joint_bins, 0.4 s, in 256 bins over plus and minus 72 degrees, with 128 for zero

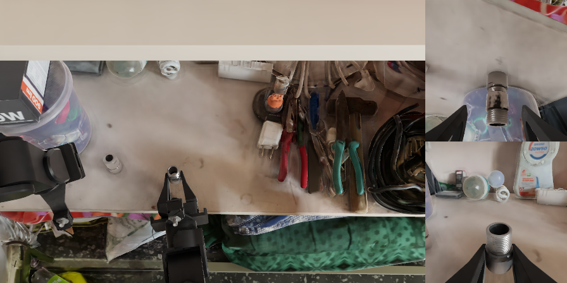R joints -7 2 28 -70 -10 -15 -15, 495 -65 43, 98 17 0, 17 -98 -1, 25. L joints 75 -21 -113 78 -24 -58 -16, 515 157 56, 45 15 -88, -33 94 -1, 56. Camera 241 -154 728, 44 2 -90, 1 -100 -2

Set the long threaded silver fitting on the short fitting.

128 128 128 128 128 128 128 0 126 129 126 123 126 132 131 115
